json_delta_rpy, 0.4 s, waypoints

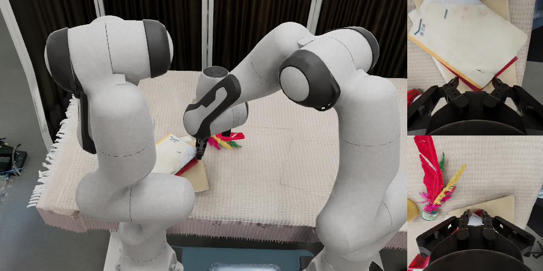R 387 142 58, -2 14 -99, -100 1 3, 30. L 331 353 47, 0 -3 -100, -100 0 0, 85. Camera -516 67 1098, 68 5 -73, 7 -100 0

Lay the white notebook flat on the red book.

{"right": {"position": {"x": 13.9, "y": 21.3, "z": -10.3}, "rotation": {"roll": 1.1, "pitch": -1.8, "yaw": -0.5}}, "left": {"position": {"x": -0.2, "y": -2.1, "z": -13.8}, "rotation": {"roll": -0.2, "pitch": 0.3, "yaw": -0.4}}}
